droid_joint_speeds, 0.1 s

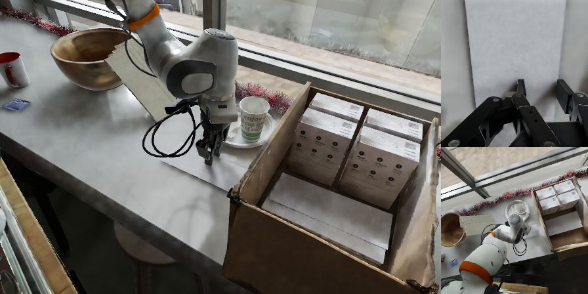R joints 1 38 -10 -120 9 154 60, 538 -101 16, -8 -2 -100, 96 28 -8, 40. Camera 134 -542 603, 52 53 -68, 73 -69 2

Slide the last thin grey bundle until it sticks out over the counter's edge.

[-0.03, -0.07, 0.00, -0.16, 0.00, 0.09, -0.04, 0.54]
